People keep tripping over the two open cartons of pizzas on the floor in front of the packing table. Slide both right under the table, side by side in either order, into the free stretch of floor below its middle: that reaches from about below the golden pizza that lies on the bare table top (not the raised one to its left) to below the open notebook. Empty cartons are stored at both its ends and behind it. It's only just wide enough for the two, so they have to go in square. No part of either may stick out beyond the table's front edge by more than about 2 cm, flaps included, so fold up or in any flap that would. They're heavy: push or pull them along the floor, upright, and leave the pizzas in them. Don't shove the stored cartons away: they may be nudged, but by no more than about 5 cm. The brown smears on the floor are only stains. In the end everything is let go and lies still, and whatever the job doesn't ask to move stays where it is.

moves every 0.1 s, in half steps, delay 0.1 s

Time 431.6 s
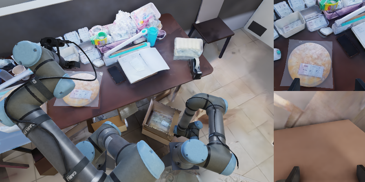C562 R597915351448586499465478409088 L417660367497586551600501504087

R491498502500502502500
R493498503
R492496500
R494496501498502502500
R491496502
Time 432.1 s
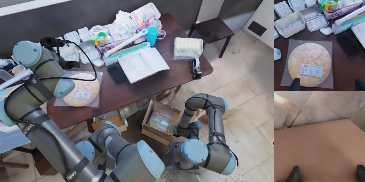C562 R596914351448585499464477409088 L417660367497586551600501504087

R491498502
R493498505
R493496505
R493496503
R496496501500502502500
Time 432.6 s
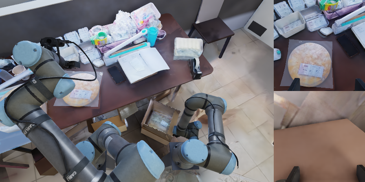C562 R595914351447585499463476410088 L417660367497586551600501504087

R500498500
hold
hold
R500502502
R498502502
R498504500
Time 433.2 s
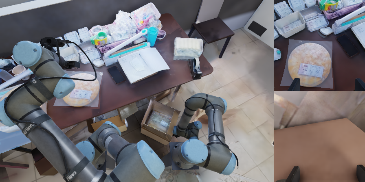C562 R595914351447585499463476410088 L417660367497586551600501504087

R500500500
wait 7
R504510499
R509522496
R509524496
R503528494
R499532496
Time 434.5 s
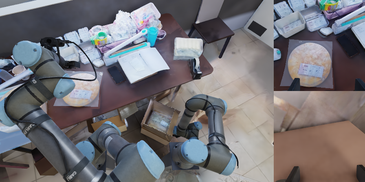C562 R596917351447585499463476410088 L417660367497586551600501504087

R496540497
R496540497
R496540497
R497540495
R497540495
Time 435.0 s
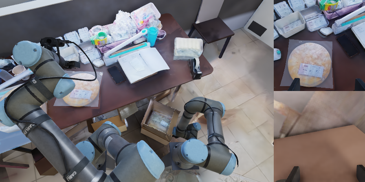C562 R596925351447585499463476410088 L417660367497586551600501504087

R496538497
R492534498
R488530500
R482520500
R479512502
